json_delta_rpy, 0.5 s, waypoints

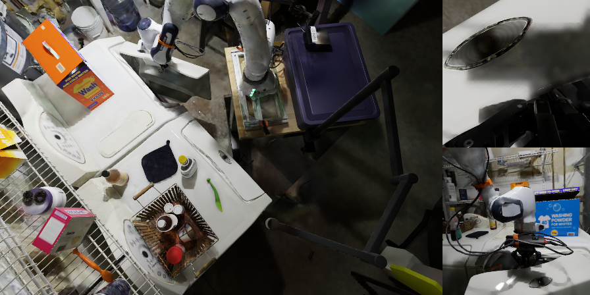R 498 -188 -43, -1 0 -100, -55 84 0, 0. Camera 272 660 1192, -4 -25 -97, -99 14 0

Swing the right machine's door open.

{"arm": {"position": {"x": -59.8, "y": -73.3, "z": 3.1}, "rotation": {"roll": -0.2, "pitch": -0.5, "yaw": 1.3}}}
